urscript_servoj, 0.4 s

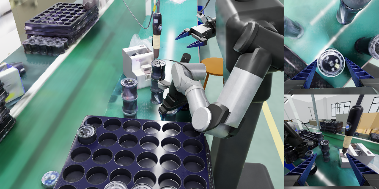R joints 26 -114 68 -135 118 79 65, 194 -288 271, 85 49 -18, 50 -86 0, 103. L joints -32 28 -57 -123 25 90 63, 246 2 43, 22 -27 -94, -76 -65 1, 92. Camera 295 987 838, 6 -82 -57, -100 -8 0
servoj([0.4503, -1.9917, 1.1819, -2.3519, 2.0588, 1.3769, 1.1277]) # right
rq_move(1) # right
servoj([-0.5505, 0.4874, -0.9951, -2.1405, 0.4377, 1.5772, 1.1062]) # left
rq_move(27) # left

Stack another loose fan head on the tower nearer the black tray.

servoj([-0.5518, 0.4870, -0.9988, -2.1321, 0.4320, 1.5686, 1.1079]) # left
rq_move(184) # left
